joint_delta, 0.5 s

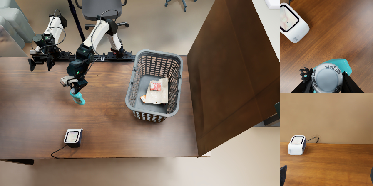R joints -4 0 1 1 -10 1, 246 -242 212, 100 9 1, 9 -100 -2, 104. L joints -25 103 95 -45 12 17, 417 17 241, 45 -45 -77, -72 -70 -1, 34. Camera 919 392 1192, -45 1 -89, 0 100 1

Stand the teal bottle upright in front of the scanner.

L473587512523472466466
